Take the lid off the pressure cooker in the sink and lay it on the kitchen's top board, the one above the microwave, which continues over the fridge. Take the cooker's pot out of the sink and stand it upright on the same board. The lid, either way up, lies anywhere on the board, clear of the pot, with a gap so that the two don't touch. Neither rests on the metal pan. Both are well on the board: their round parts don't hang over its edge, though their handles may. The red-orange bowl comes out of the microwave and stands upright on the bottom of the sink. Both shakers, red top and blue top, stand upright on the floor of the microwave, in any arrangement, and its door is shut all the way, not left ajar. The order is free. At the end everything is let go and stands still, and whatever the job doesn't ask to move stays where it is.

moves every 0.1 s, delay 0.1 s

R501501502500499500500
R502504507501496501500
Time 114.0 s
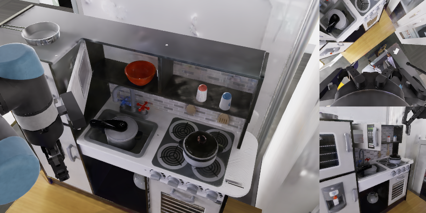C545 R446644345500600499549499413085

R505509514503491503500
R507514522505487505500
R509519528507483506500
R510523532508480506500
R512526535509477506500
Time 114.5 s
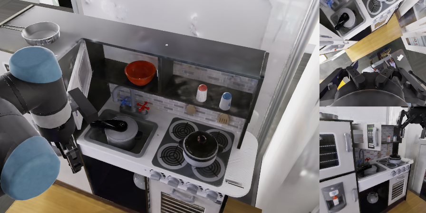C545 R449648354495600506564508423085

R513528537511475506500
R514529537512474505500
R514530536514474504500
R514530535514475503500
R513529533515476502500
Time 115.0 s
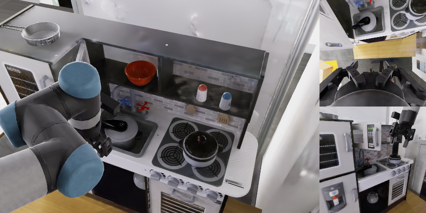C545 R455660372482596521587525457085

R512528530514477501500
R510526526514479500500
R509523521512482500500
R507519516510486500500
R505515512507490500500
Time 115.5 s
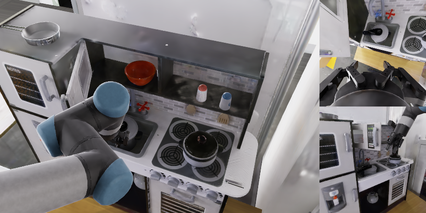C545 R461670385473590534595530495085

R502510507505494500500
R500506502502497500500
R499504499
R499503498
R499503499
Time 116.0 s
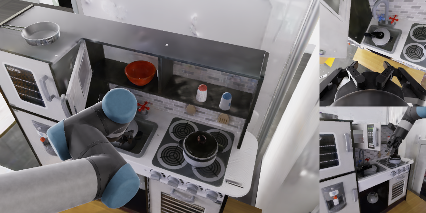C545 R462673387471588537595530504085

R498503499
R499502499
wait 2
R499501503501498500500
R500504510504494500500
R502509521507488499500
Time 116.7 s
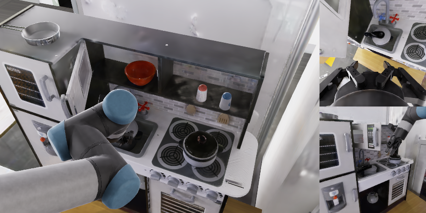C545 R462674388470588537595530505085

R503514531511482498500
R503518539515478497500
R502522544518475497500
R501525546520474496500
R499528545520474496500
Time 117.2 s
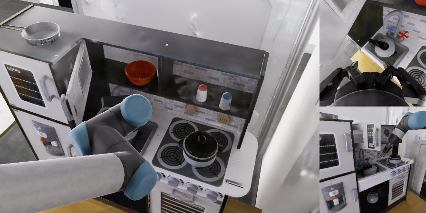C545 R463682403460580544589522540085

R498528542520475495500
R497527538519478496500
R497524532518482496500
R497520524514487497500
R498513516509491497500
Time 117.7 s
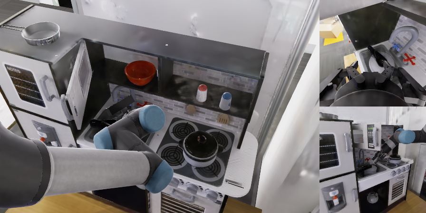C545 R461694420448569551570500571085

R499505508504496498500
R500500503
hold
hold
hold
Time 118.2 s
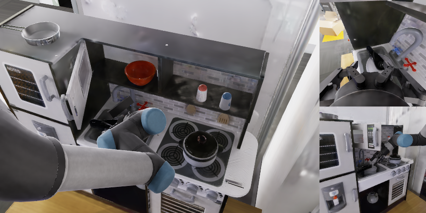C545 R461696423447567552566495575085

R503510513
R507532535
R507543544500499500500
R503530528
R500510509
hold
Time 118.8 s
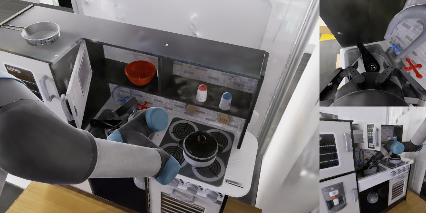C545 R463708434446567551565495576085

hold
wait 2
R500500500500500500460
R500500500500500500460
R500500500500500500460
R500500500500500500460
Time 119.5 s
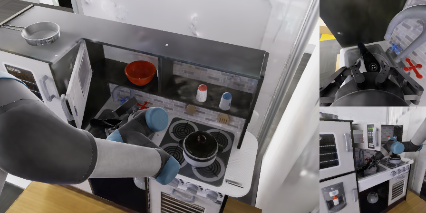C545 R463707435446567551565495575062

R500501499499500500460
R500500498499500500460
R501500497499500500460
R502500498499500500460
R501500498499500500460
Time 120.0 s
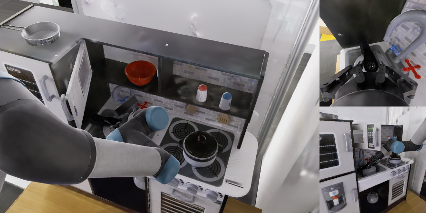C545 R463706434446567551565495576047

R501500499500500500460
hold
hold
hold
hold
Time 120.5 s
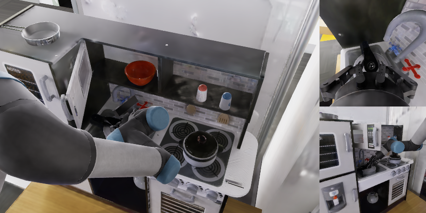C545 R463706434446567551565495576047

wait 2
R501491497499503498490
R502482496499505497490
R505467490499508496490
R508459486500508497490
R511449480500509498490
R513446479500508499490
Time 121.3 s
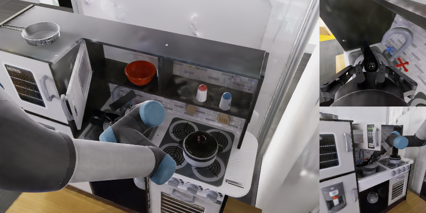C545 R465695430454569555572493569046

R514443477499507500490
R514443478499506500490
R512442479499506500490
R511442481500505501490
R510440483500504501490
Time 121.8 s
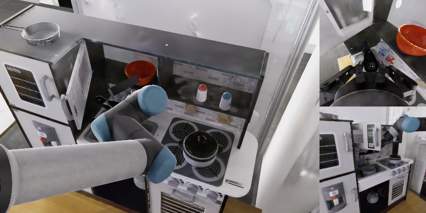C545 R471670420460570559579495561046

R509439485500503501490
R506437489500503500490
R504437492500503501490
R501436498
R498436502
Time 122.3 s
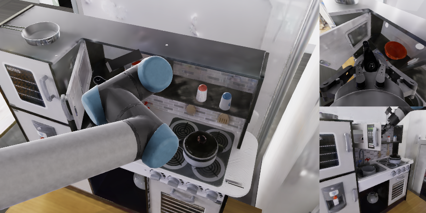C545 R474643414461570560582497557046

R494437509
R491438513
R489441520
R488443523
R489452525
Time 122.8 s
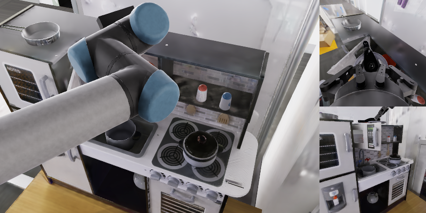C545 R471616419461570560582497557046

R491460524
R495479515
R498492507
hold
hold
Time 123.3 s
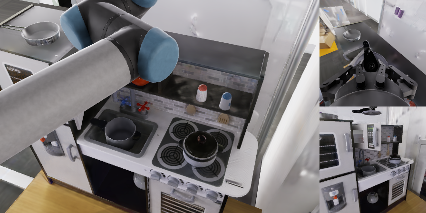C545 R468603426461570560582497557046

R500501513
R501507542501499500490
R498516577502499500490
R490525599503498501490
R482529596503498501490
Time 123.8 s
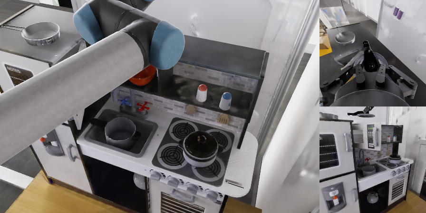C545 R468607444461569561582496557046

R483524569502498501490
R490513533
R497504509
hold
hold
